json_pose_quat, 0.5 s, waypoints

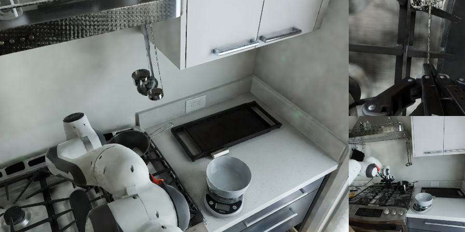R 666 323 71, -9 -6 -99, -53 85 0, 3. Camera -50 46 1035, 76 -3 -64, -4 -100 0
{"arm": {"position": [0.666, 0.323, 0.071], "rotation": [0.053, 0.274, -0.960, 0.016], "gripper": 0.003}}

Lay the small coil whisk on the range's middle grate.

{"arm": {"position": [0.664, 0.322, 0.069], "rotation": [0.053, 0.273, -0.960, 0.015], "gripper": 0.014}}
